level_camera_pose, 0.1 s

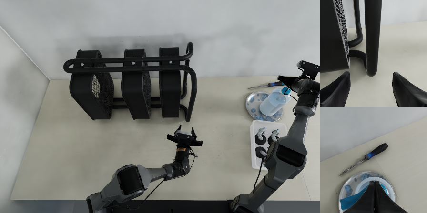R 572 762 492, 31 74 60, 89 0 -46, 0. L 93 920 337, 20 36 91, 98 2 -22, 55. Camera 1034, -4 89 45, 100 4 0
R643691373531574560589500454000 L523730334520536591598502478055

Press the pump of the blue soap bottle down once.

R642700371528580553589500454000
